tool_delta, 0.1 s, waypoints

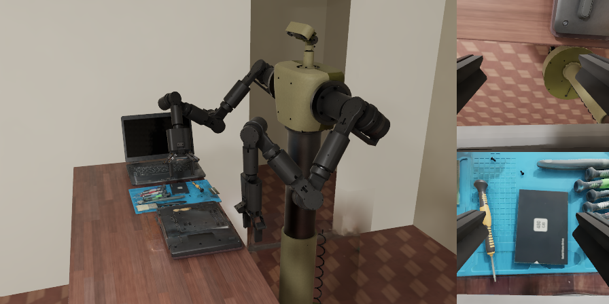R -191 792 1875, 11 86 -50, -96 -3 -26, 76. L 77 784 1375, 4 100 2, -34 -1 94, 78. Camera 852, 0 34 94, 100 0 0

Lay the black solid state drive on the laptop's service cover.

R495511506499508504502 L501502499
